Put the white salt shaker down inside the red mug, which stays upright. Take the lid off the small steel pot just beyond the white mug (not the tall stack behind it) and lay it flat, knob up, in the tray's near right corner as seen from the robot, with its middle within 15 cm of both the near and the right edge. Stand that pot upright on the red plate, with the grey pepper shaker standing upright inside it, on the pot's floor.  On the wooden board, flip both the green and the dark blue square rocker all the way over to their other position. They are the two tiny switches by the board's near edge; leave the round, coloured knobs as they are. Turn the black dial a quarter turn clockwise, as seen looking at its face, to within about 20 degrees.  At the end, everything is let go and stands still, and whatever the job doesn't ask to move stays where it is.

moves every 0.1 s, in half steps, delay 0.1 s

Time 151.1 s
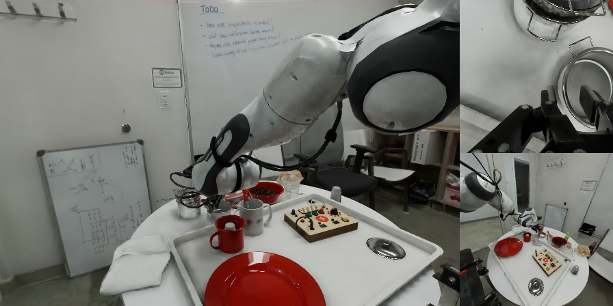C514 R482600437477589539559481579028e555491329

R490526516
R492526515
R492528515
R494530514
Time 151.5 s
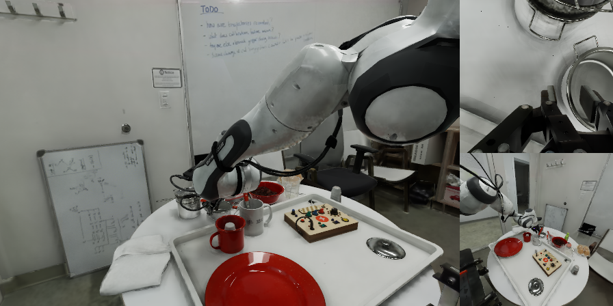C514 R481603437476589539559481579028e556494329

R496524514506498498500
R496520514506498498500
R495516512506498498500
R495512512506496498500
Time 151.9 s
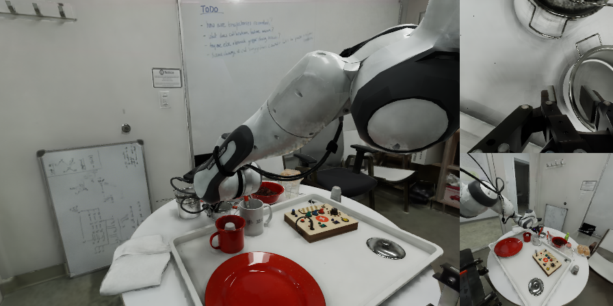C514 R481605437476589539559482579028e557497330

R495512512
R496512514
R493508511
R488502508
